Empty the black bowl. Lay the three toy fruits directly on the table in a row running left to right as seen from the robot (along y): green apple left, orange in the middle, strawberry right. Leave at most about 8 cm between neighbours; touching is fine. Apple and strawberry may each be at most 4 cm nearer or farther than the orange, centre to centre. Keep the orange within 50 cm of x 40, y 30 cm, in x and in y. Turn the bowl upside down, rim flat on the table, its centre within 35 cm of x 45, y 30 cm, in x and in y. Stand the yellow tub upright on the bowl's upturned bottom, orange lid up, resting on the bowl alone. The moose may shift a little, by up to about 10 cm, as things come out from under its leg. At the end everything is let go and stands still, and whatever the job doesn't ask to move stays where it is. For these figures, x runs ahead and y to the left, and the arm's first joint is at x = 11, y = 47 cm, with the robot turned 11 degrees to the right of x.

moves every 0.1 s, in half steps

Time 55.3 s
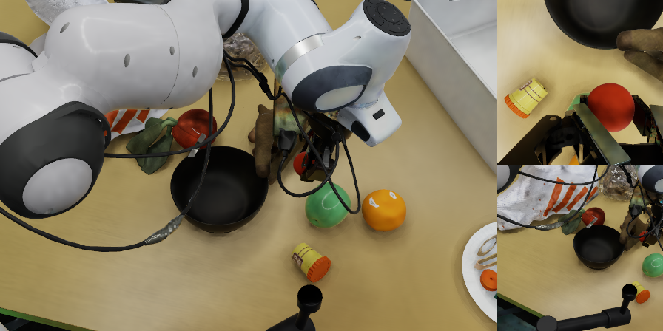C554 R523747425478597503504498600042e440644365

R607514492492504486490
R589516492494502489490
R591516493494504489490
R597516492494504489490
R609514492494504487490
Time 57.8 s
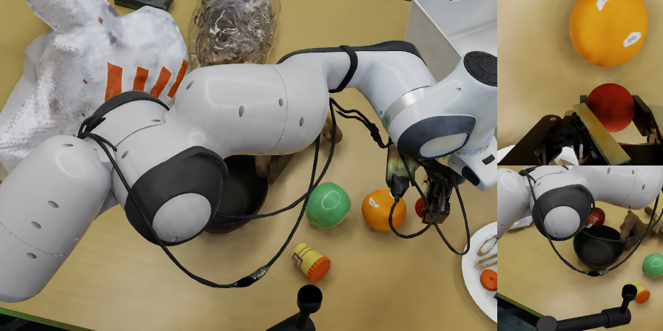C554 R576771418496600499517502599042e469677376

R520544512503502494490
R520540512503502494490
R522536512503502493490
R522534512503502493490
R520534512503502493490
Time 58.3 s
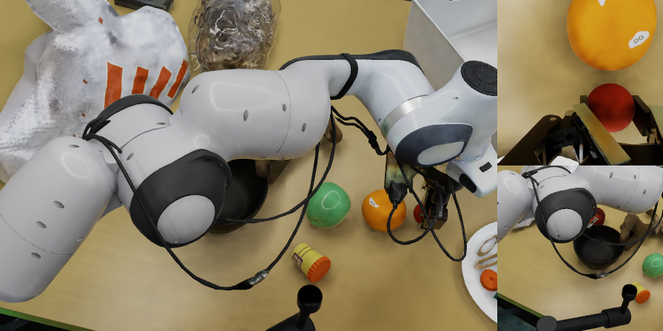C554 R576775419497600499517502599042e470679376

R519534510503502494490
R519528510503502494490
R519522510503502494490
R520518512503502493490
R520516512503502493490
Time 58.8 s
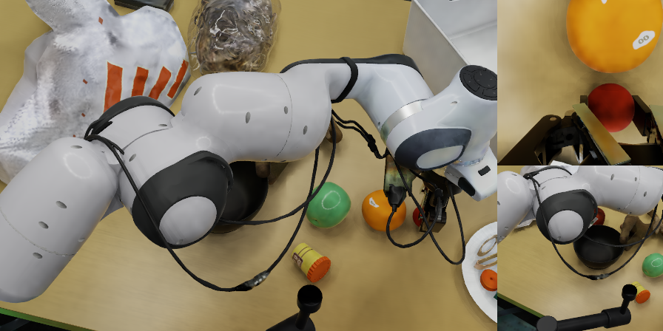C554 R576777419496600499517502599042e470681377

R518516512503502493490
R518516512503502494490
R513514508
R509510506
R507504503
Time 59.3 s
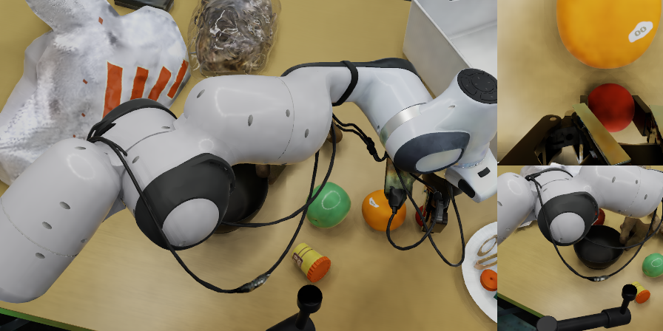C554 R578779420499600500518500598042e471682377

R504500501
hold
hold
hold
hold
hold
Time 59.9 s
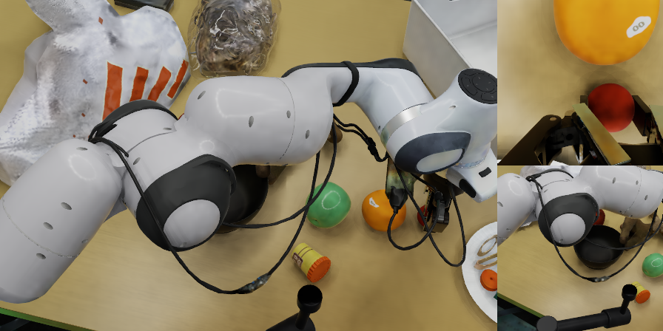C554 R578779420499600500518500598042e471682377

R498500500500500500516
R498500500500500500516
R498500500500500500516
R498500500500500500511
hold
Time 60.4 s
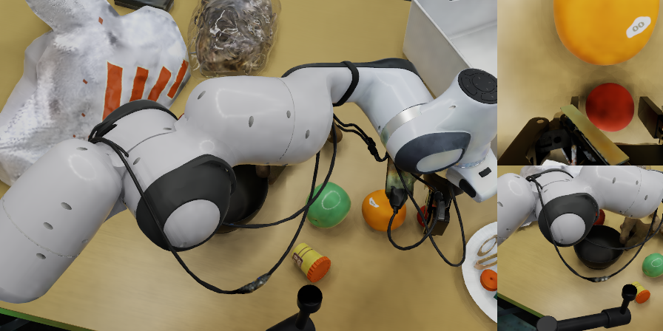C554 R578779420499600500518500598058e471682377

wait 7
R498468500
R498436500
R498392500
R494358497
R476344498494500499500
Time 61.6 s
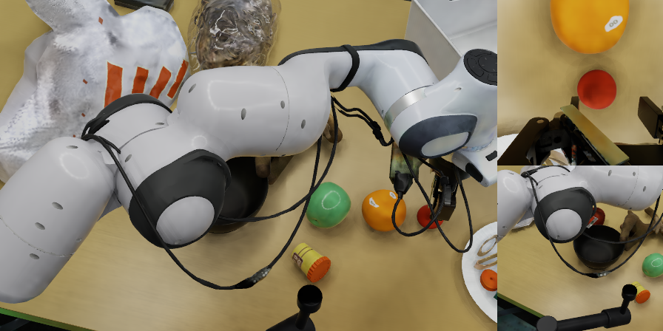C554 R579766422501600503518497598058e469677376

R460342497491500496500
R433380500485500491500
R410418504482500488500
R391450504480500486500
R387474503481500482500
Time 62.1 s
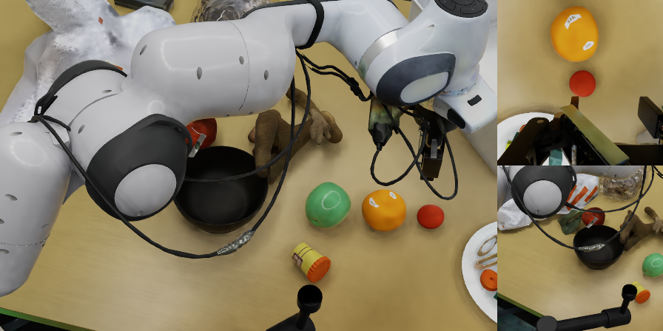C554 R570747428509600498518500598058e458663376

R386486499481500480500
R385490497484500479500
R413492488487500483500
R413492488489500484500
R413490488487500481500
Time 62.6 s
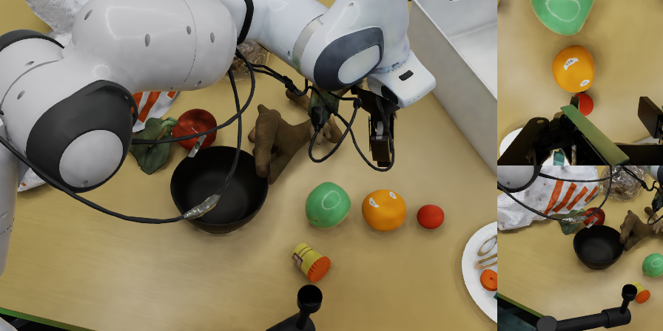C554 R554746432520597490519506598058e444651376

R405488495486500479500
R424488494489500484500
R421488497491498484500
R421486496489500482500
R413486498488500477500
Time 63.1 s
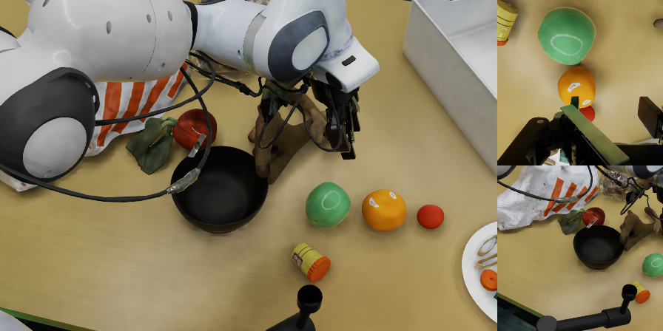C554 R540745436530594483521511597058e434645373

R431488497491498482500
R427488501491498482500
R427486501489498482500
R420486503488498477500
R437486498491500484500
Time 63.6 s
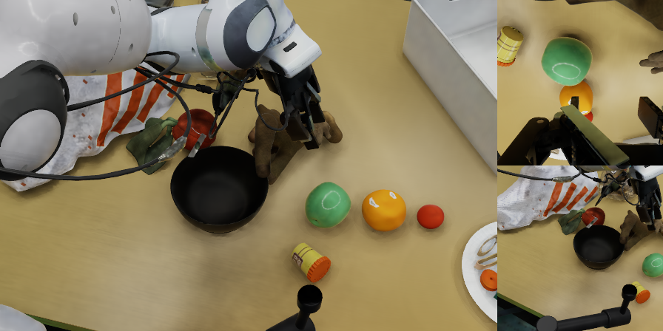C554 R525745441541589479521513597058e427641371

R431486497489500484500
R430482493487502481500
R419480497484502477500
R436480494487500483500
R433480498485500481500
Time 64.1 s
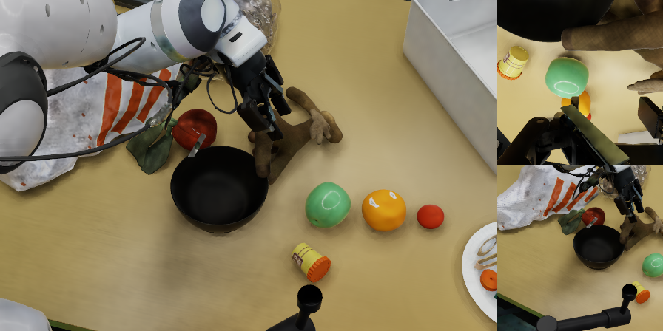C554 R512745445550583475523515596058e422639370

R434478496485502481500
R423476500484502477500
R442478497487502481500
R439486499488500479500
R439494499486500479500
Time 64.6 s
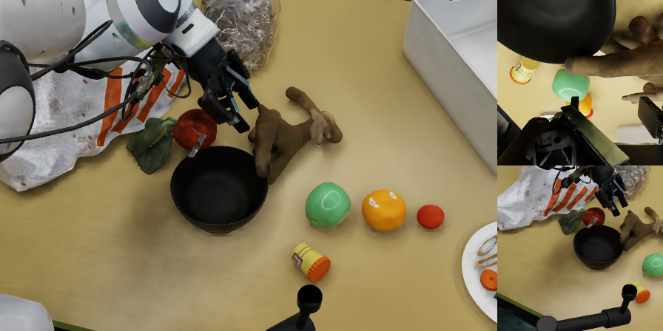C554 R498745448557576470525518595058e418639371

R436498502484502477500
R455496500487502481500
R474510499489500484500
R495520495490500486500
R502526490490502488500
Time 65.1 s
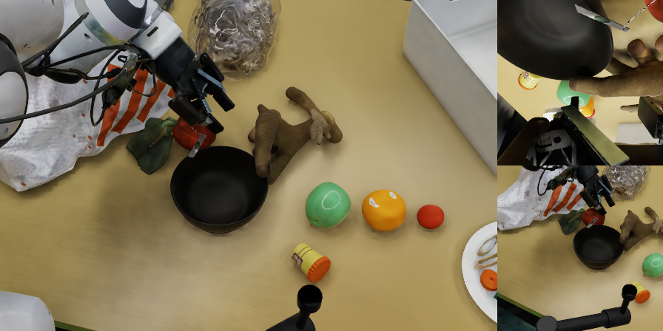C554 R488748450562572468526520594058e415640374

R503526493492500488500
R503518496494500491500
R504512499494498491500
R508510500495498493500
R510508500495498493500
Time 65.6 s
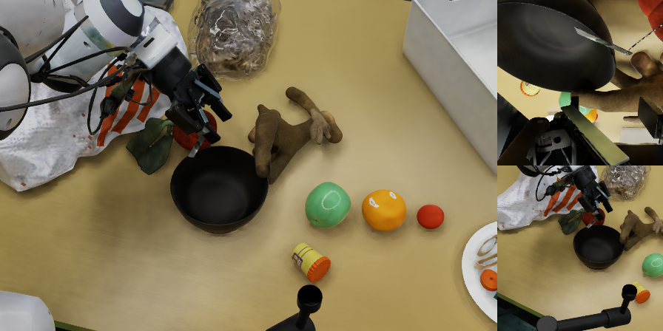C554 R487754449563569465528522593058e414642378

R512510500497498493500
R512512502497498493500
R512510502499496494500
R511504504499496494500
R514498503499496494500
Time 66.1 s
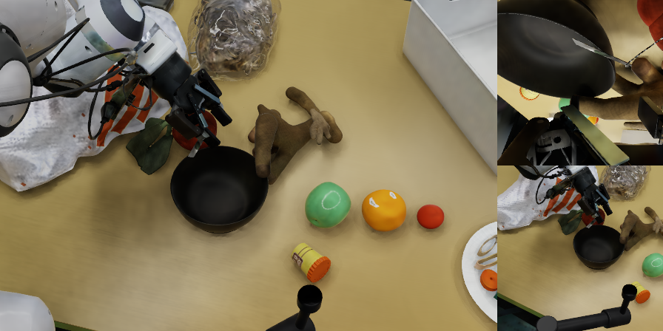C554 R487756449563569464528522593058e414643379

R512496502499496494500
R512494502499496496500
R512494502497496495500
R510496500
R508498500
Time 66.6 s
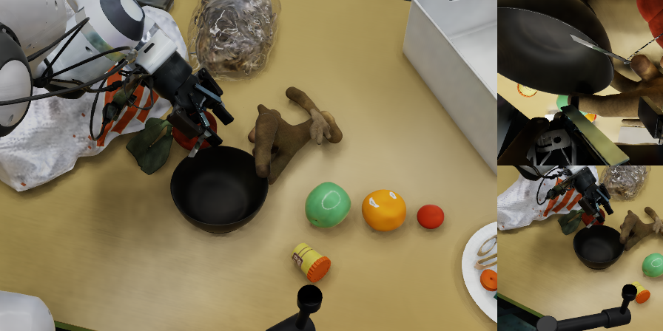C554 R488756450565568465527522594058e414643379

R506498499
R504498499
hold
hold
hold
